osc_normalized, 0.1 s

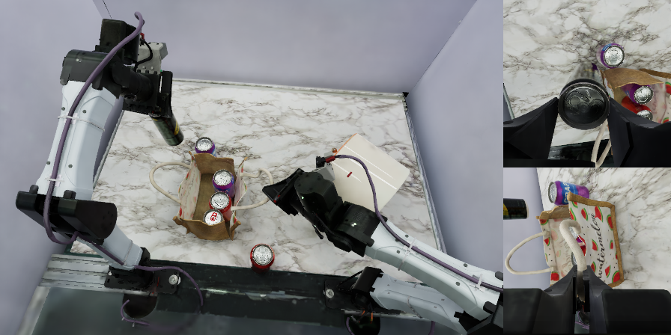R 217 -29 201, 70 49 -52, -13 -63 -77, 9. L 367 268 302, 55 -12 -83, -12 -99 6, 57. Camera -83 5 855, 48 2 -88, 8 -100 2

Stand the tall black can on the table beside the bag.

[0.000, 0.000, 0.000, 0.000, 0.000, 0.000, 0.88, 0.005, 0.039, -0.040, 0.012, 0.007, -0.001, 0.65]
